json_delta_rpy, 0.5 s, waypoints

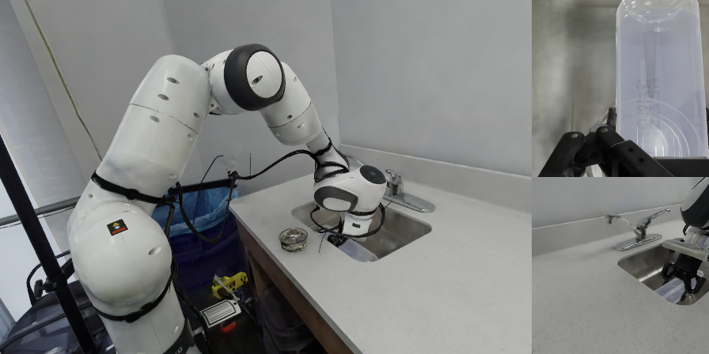R 574 158 -124, 3 45 -89, 100 -6 0, 74. Camera 69 -427 430, 40 86 -32, 87 -47 -17

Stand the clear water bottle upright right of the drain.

{"arm": {"position": {"x": -2.1, "y": 0.1, "z": 11.4}, "rotation": {"roll": 0.0, "pitch": -0.1, "yaw": 0.0}, "grip": 0.28}}
